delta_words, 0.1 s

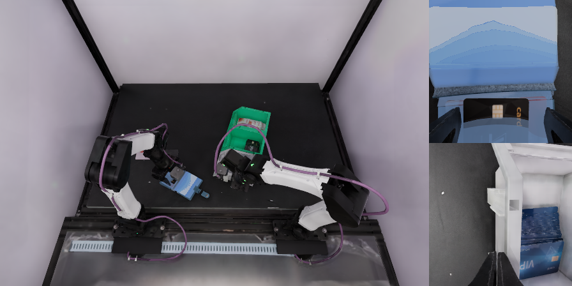R 75 882 362, -15 95 29, 27 -24 93, 0. L -193 942 397, 32 91 -25, -53 -4 -85, 66. Camera 965, -1 86 51, 100 2 0

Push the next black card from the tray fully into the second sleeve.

R right 2 up 2 away 13 tipaway 2 L left 15 up 18 away 15 tipaway 5 cw 1 tipleft 6 open 1
